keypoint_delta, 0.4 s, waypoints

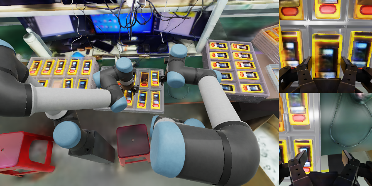R 179 786 487, 1 100 0, 100 -1 -7, 68. L -74 834 451, 0 100 0, 100 0 -6, 55. Camera 925, 0 88 48, 100 0 0

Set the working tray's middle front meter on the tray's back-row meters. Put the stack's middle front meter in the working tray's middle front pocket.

R500500500504500500495500500 L498537500489500499511499498
